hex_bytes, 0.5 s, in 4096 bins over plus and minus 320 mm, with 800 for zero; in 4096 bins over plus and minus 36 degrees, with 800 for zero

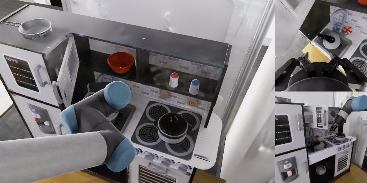R -163 700 588, -38 82 43, 91 24 35, 85. Camera 850, 0 70 71, 100 0 0

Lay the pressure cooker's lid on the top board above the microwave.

89D8DE9CA8EEA192A3003
